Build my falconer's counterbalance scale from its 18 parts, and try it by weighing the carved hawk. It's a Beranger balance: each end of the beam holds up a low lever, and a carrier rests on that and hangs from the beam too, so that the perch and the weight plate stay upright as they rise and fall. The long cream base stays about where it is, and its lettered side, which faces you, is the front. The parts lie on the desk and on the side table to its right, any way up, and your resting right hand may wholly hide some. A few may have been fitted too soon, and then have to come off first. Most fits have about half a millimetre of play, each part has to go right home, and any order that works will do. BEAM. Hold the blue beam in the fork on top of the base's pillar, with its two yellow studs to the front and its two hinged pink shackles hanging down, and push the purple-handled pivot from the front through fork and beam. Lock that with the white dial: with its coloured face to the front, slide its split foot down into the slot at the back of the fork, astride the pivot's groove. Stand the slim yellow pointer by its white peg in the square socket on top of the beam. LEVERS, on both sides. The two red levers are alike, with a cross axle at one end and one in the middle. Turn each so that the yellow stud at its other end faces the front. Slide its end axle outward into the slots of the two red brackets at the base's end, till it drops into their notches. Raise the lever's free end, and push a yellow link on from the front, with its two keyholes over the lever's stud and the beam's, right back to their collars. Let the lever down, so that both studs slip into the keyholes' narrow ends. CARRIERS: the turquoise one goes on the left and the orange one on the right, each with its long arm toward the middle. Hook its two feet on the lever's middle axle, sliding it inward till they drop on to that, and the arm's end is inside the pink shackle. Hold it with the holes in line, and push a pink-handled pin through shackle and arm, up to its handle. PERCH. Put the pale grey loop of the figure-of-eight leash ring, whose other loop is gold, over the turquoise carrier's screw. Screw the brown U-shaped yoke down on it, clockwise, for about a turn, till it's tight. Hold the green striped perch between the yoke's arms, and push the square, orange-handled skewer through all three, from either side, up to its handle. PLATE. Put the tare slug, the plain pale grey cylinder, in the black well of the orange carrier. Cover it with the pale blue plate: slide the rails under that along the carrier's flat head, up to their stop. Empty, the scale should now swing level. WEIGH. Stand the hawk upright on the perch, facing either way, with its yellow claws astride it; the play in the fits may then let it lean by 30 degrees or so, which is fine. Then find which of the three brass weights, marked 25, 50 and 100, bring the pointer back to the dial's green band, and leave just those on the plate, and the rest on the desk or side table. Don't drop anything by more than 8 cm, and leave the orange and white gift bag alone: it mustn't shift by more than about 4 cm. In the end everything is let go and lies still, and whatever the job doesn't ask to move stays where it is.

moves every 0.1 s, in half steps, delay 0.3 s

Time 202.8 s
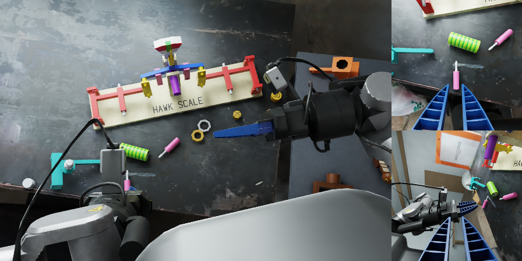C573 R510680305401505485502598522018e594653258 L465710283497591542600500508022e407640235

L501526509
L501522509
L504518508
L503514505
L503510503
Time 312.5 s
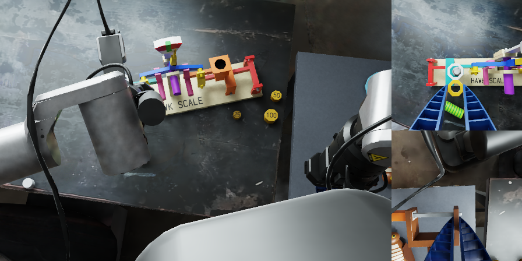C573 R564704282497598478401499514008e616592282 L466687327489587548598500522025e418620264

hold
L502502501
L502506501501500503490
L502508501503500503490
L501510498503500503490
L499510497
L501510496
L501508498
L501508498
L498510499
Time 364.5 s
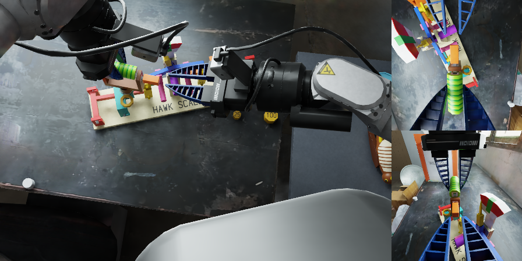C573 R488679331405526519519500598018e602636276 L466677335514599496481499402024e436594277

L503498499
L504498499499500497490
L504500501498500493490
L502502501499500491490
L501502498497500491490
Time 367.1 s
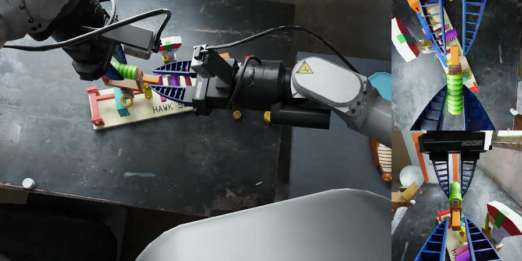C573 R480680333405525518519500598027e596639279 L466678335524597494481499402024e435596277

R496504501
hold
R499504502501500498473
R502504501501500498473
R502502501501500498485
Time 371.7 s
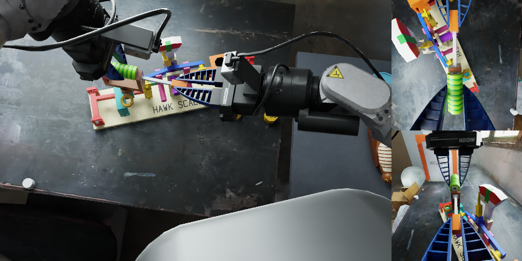C573 R492681330405523519519501598014e603639272 L466678335524597494481499402024e435596277

R507496498
R507496498
R509496499
R511496497
R507496498
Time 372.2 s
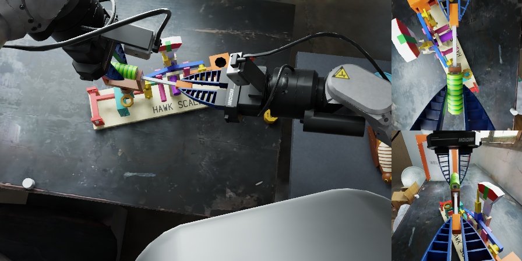C573 R494681330405523519519501598014e604639271 L466678335524597494481499402024e435596277

R507496498
R509496499
R513496498
R509494499
R507494498
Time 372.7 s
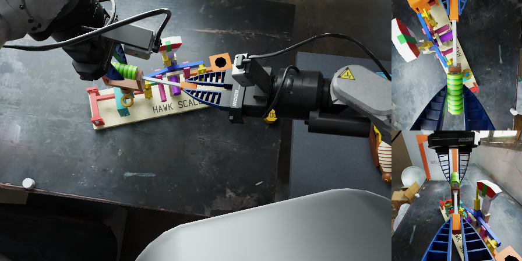C573 R496681329405523519519501598014e606638270 L466678335524597494481499402024e435596277

R505492497
R508494496
R505494497
R501494498
R496492499
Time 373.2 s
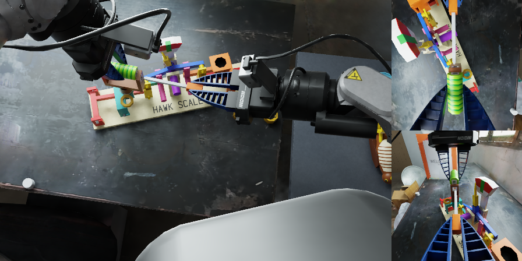C573 R499682329405524519520501598014e607638269 L466678335524597494481499402024e435596277

R496492501
R496492501
R498494499
R498494499
hold
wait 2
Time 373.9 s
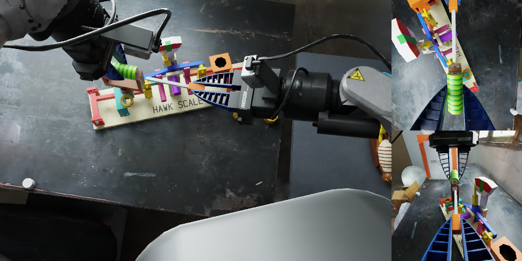C573 R500681329405523519519501598014e607638268 L466678335524597494481499402024e435596277

hold
L500502500
L500506500501500498490
L500506500
L500508500
L502508501499500497490
L502506501
L503506499
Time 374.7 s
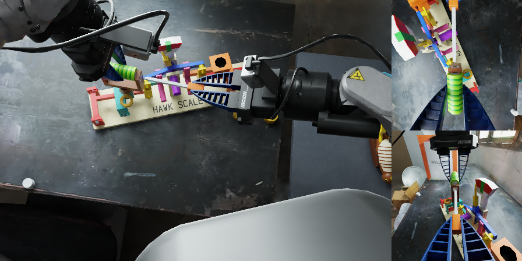C573 R500681329405523519519501598014e607638268 L466679335524597494482499402024e435596277

L504508499
L504510499
L504510499
L503508499
L502508501
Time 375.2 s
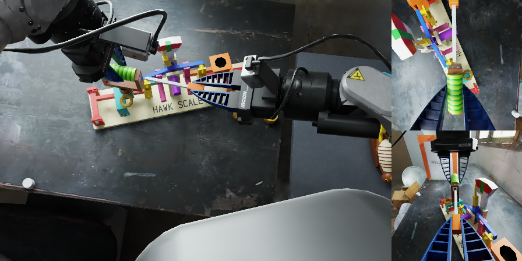C573 R500681329405523519519501598014e607638268 L465681335525597494482499402024e435598277

L502506501
L503504499
hold
hold
hold
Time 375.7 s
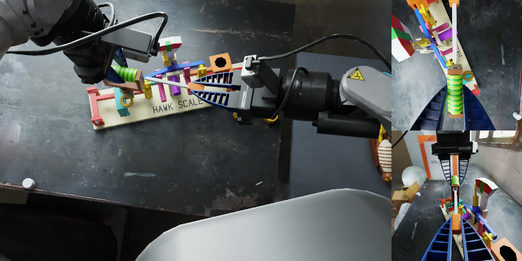C573 R500681329405523519519501598014e607638268 L466682335526596494482499402024e436599277

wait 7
R497500501501498498490
R493498502499498496490
R492500499
R492500499
R494502500
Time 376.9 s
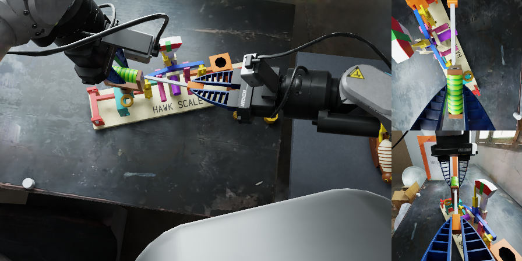C573 R499681329405524518519501598014e607638269 L466683335526596494482499402024e436599277

R494502500
R492504499
R490504499
R489502501
R491502501
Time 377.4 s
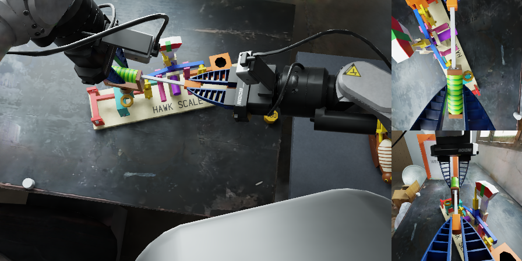C573 R498680330405525518519501598014e607636271 L466683335526597494482499402024e436599277

R493504502
R493504502
R491504501
R491502501
R489500501
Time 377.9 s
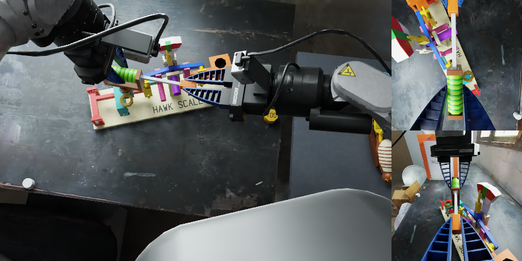C573 R496680330405525518518501598014e606637272 L466683335525597494482499402024e436599277

R487500502
R487500502
R487500502
R487500502
R486500504
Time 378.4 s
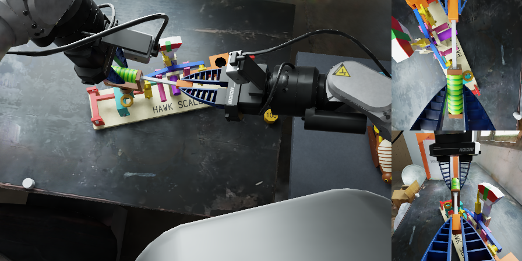C573 R494681330405525518519501598014e605637272 L466683335526596494482499402024e436599277

R489500503
R489500503
R489500503
R487500502
R489500501
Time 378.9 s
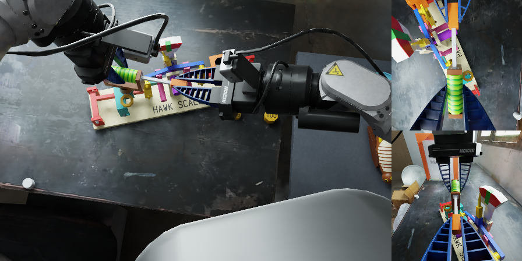C573 R491680331405525518518501598014e603637274 L466683335526596494482499402024e436599277

R489500503
R489500503
R487500502
R489500501
R489500503
